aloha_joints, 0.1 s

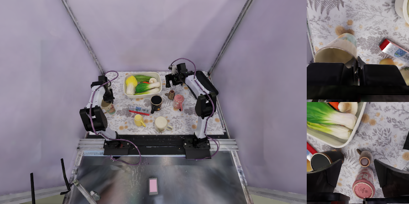R joints 16 115 102 -41 -18 -5, 464 -123 168, 47 45 -76, 50 -84 -19, 87. L joints 10 92 78 -62 -1 -5, 302 362 146, 24 7 -97, 26 -96 0, 6. Camera -181 11 972, 51 1 -86, 1 -100 -1
[0.171, 1.611, 1.361, -1.082, -0.024, -0.094, 0.07, 0.274, 2.004, 1.783, -0.717, -0.310, -0.087, 1.00]

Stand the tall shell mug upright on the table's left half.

[0.174, 1.604, 1.348, -1.020, -0.061, -0.053, 0.00, 0.302, 2.064, 1.799, -0.849, -0.196, -0.109, 1.00]
